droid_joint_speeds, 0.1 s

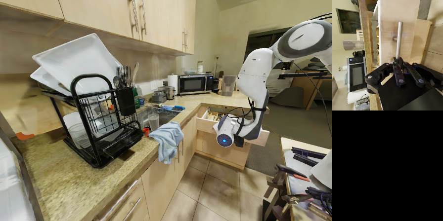R joints -2 38 9 -132 -90 105 80, 452 -166 -94, 13 -93 -35, -7 34 -94, 11. Camera 327 672 382, 63 -69 -36, -75 -66 -5

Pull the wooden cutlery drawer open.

[0.04, 0.01, 0.02, 0.01, 0.06, -0.02, 0.00, 1.00]
